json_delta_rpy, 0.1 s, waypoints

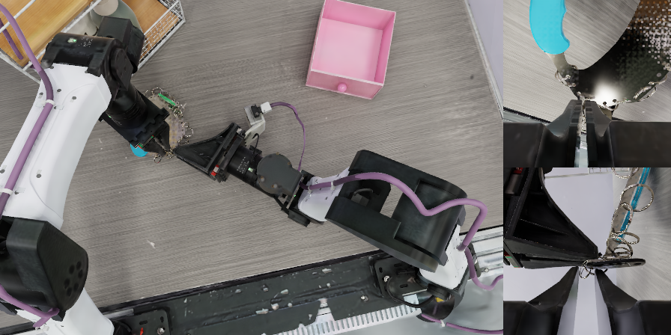R 311 108 94, 67 74 -6, -6 -2 -100, 17. L 332 150 95, -12 0 -99, 60 -80 -7, 2. Camera 149 21 745, 16 -4 -99, -21 -98 1

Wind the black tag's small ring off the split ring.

{"right": {"position": {"x": -3.9, "y": -3.8, "z": 7.7}, "rotation": {"roll": 1.5, "pitch": -0.3, "yaw": -4.7}, "grip": 0.21}, "left": {"position": {"x": -1.5, "y": -3.0, "z": 8.9}, "rotation": {"roll": -2.6, "pitch": -2.2, "yaw": 16.1}, "grip": 0.00}}
